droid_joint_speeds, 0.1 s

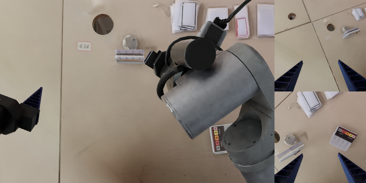R joints -36 -14 23 -98 -21 102 -22, 397 -98 84, 25 3 -97, -50 -85 -15, 87. L joints -16 61 -19 -140 40 78 52, 364 201 193, 56 -19 -81, -34 -94 -1, 87. Camera 320 -14 721, 6 -1 -100, 1 -100 1

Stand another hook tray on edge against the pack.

[-0.45, -0.43, -0.65, 1.48, -1.14, -0.07, -0.01, 0.15, 0.00, 0.00, 0.00, 0.00, 0.00, 0.00, 0.00, 0.15]
